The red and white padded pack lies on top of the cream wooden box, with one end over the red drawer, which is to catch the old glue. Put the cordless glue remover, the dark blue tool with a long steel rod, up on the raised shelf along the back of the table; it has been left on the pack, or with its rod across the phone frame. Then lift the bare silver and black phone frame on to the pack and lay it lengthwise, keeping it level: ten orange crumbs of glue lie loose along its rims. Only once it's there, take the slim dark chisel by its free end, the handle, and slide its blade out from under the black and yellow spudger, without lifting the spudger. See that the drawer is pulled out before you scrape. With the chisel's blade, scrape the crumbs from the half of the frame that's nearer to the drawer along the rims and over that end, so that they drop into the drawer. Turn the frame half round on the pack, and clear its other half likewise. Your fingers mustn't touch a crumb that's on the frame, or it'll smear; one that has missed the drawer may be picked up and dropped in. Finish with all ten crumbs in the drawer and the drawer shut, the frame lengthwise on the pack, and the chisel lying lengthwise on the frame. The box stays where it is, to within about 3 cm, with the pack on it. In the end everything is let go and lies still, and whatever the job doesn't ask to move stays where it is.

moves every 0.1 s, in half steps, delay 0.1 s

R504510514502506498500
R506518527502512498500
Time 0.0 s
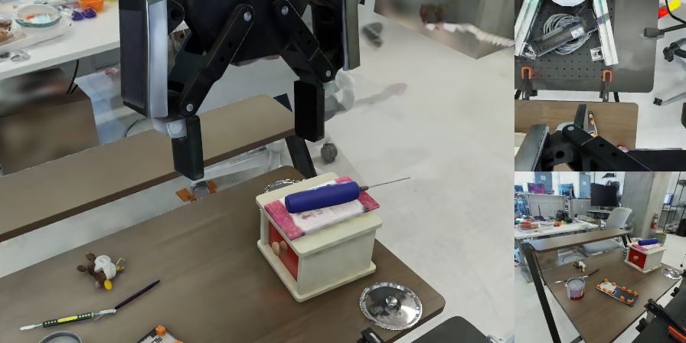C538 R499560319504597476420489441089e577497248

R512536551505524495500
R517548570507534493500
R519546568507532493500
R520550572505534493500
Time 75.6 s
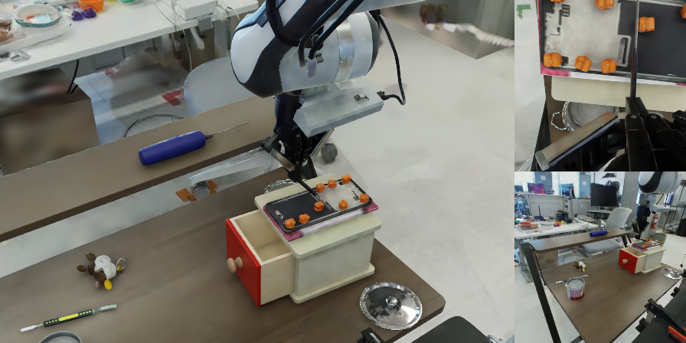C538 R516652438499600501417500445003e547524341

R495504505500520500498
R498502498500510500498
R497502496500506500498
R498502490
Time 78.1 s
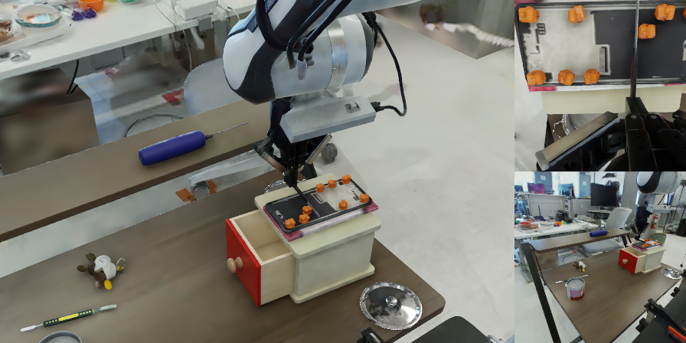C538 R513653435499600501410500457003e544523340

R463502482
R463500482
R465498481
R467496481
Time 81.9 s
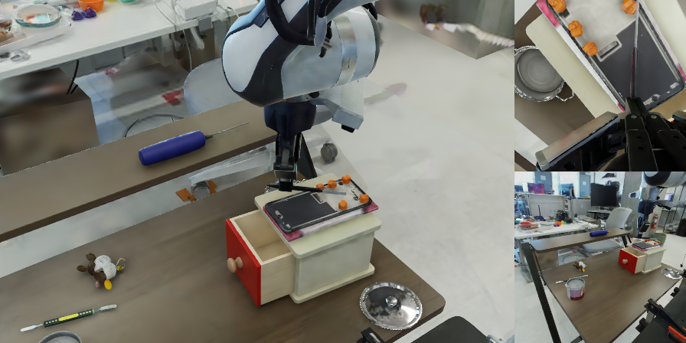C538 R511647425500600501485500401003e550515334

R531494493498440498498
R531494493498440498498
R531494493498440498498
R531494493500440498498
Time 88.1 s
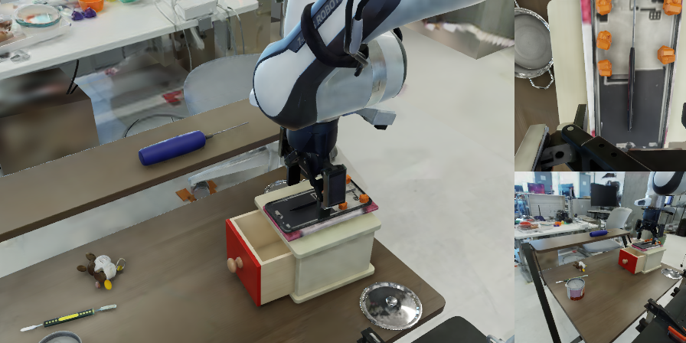C538 R520654422501600500544499410089e557517337

R500522502
R499526504
R499528508
R498526511
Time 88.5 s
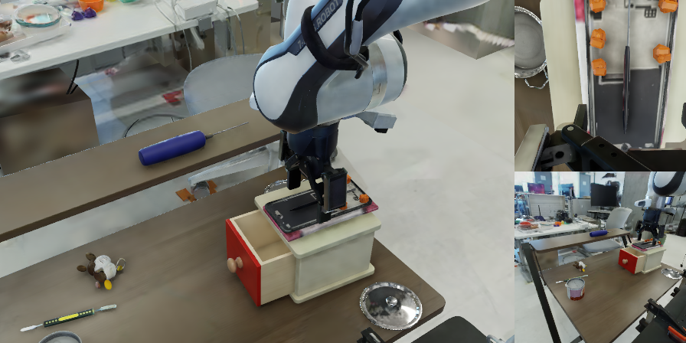C538 R520655421501600499544498410089e557517337

R498522512
R496520515
R496518515
R496516515
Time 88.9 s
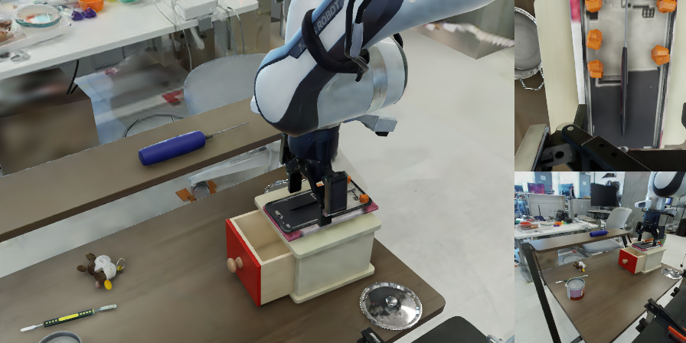C538 R520656421501600498543498410089e557518337

R496512515
R496506513
R498502511
R497498509
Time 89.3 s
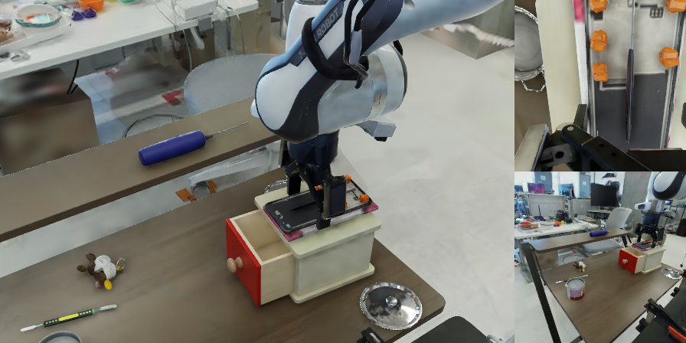C538 R520658422500600499544499410089e557519338

R499498504
hold
hold
hold
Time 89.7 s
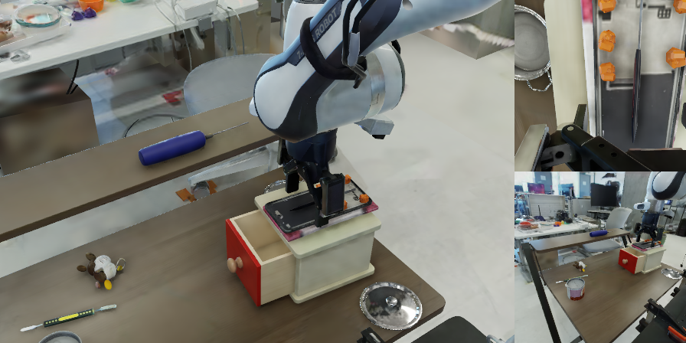C538 R520658423500600500544500410089e557520339

hold
R502500498498502500479
R502500498498500500479
R502500498500500500482
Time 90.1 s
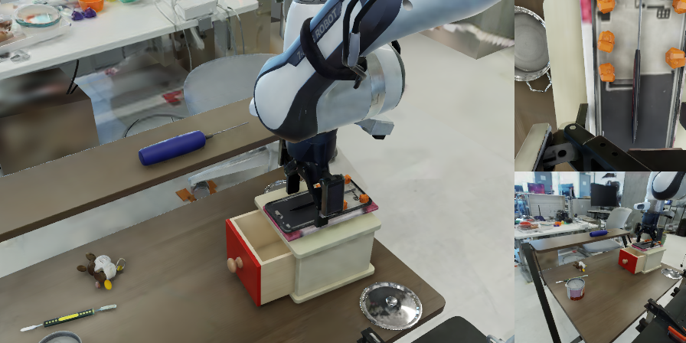C538 R520658423500600500543500410082e557520339

R502500498498500500491
R501500496498500500495
R501500496498500500495
R501500496498500500495
R501500496
R501500496
R501500496
R501500496
R501500496
R501500496
R501500496
R501500496
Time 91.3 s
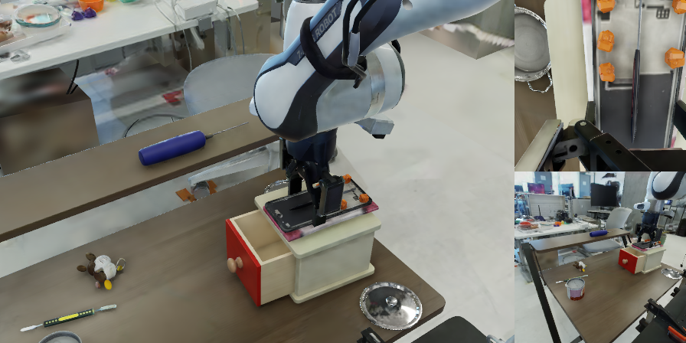C538 R520658423500600500543500410074e557520339

hold
R500490498
R500480498
R500472498
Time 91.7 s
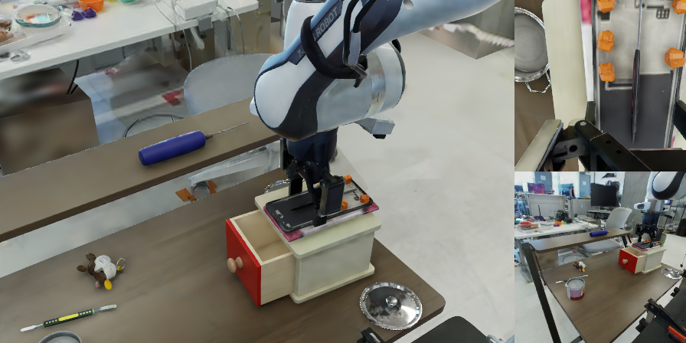C538 R520658423500600499543499410074e557520339

R498464500
R498462502502506500490
R497460505504512499490
R497464507504532499490
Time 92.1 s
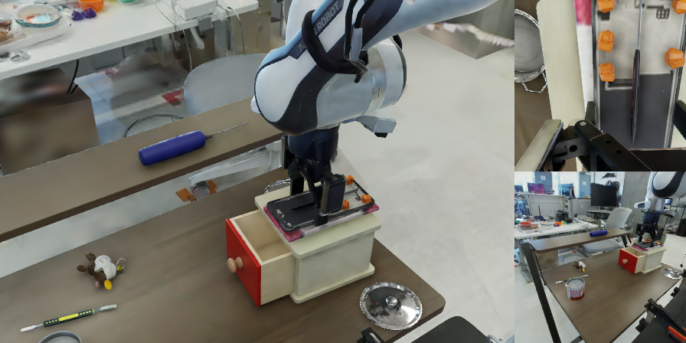C538 R520657422500600498542498409074e557519338

R497468507504548499490
R497474505506572497490
R497476507506590497490
R495476507505610495490
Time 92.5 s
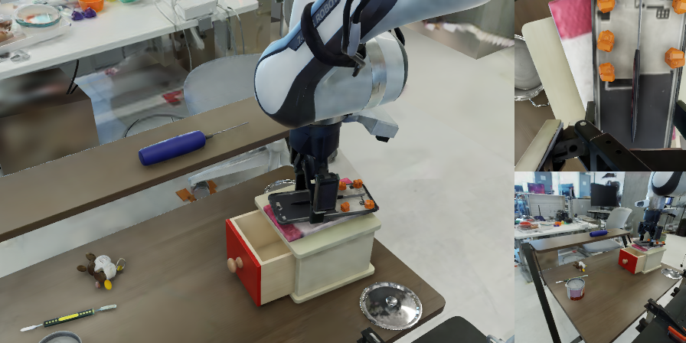C538 R521656422499600497516497401074e556518337

R493474507507624495490
R495474509507632495490
R496472511509634494490
R496474513510636496490
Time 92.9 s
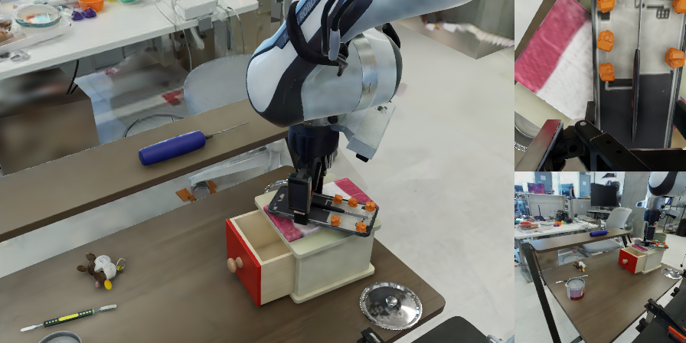C538 R520656421500600495455495411074e551518337

R496474513510636496490
R496474515510638496490
R496476515512638496490
R496476515512638496490
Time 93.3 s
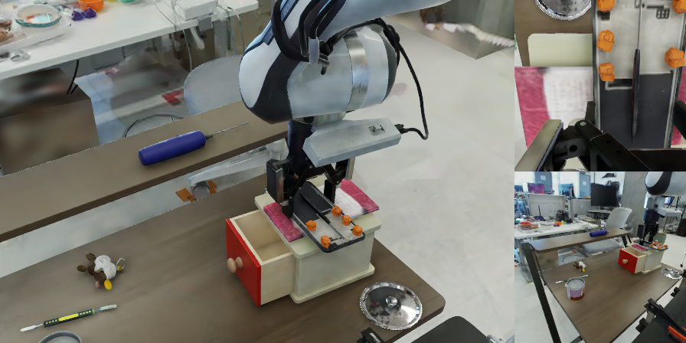C538 R520656421499600494411497454074e546517335

R496476513512638496490
R498476511510630496490
R500476510510624496490
R500476510510610496490
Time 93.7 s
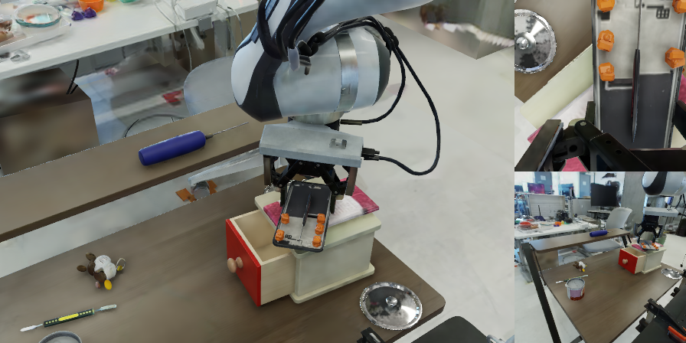C538 R520656421499600495405501530074e540517334

R501478508510600496490
R512480512508584497490
R523482517508572497490
R536486525508558499490
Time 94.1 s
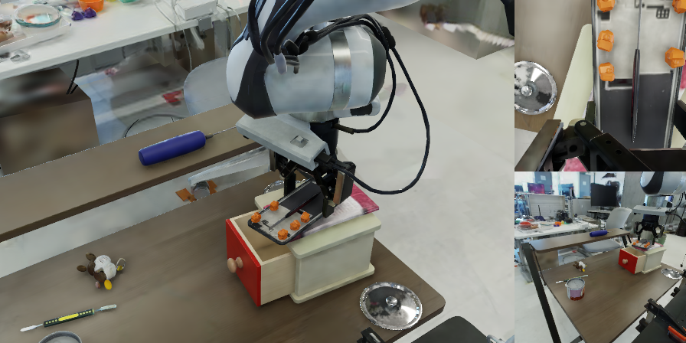C538 R520655422499600497430502572074e537517333

R543490528506548499490
R534492525506534499490
R528494526506524497490
R521496527506518499490
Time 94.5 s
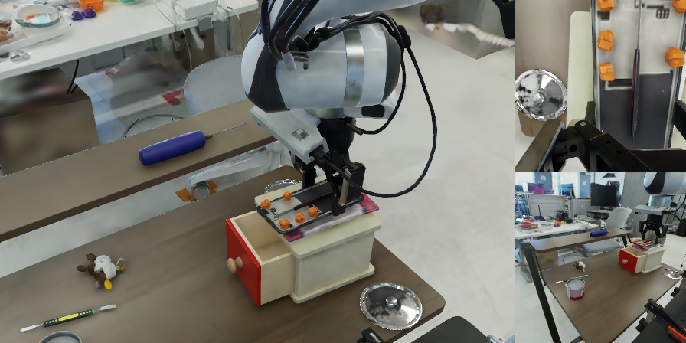C538 R526655424499600497447502585074e537517333

R515494528506514499490
R511498529506510499490
R508500527506508499490
R506504525506506499490
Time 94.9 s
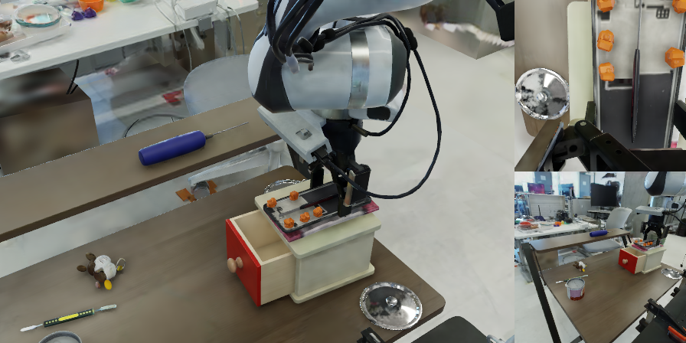C538 R529656425500600497453502588074e537518333

R504506526506504499490
R502504526506504499490
R500504526508504499490
R500500526508504501490
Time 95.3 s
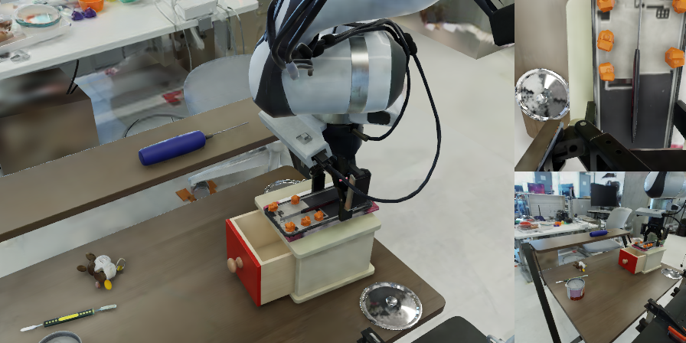C538 R529658424500600496453503588074e536519334

R500500526508504501490
R500500526508504501490
R500498526508502501490
R500498526508502499490
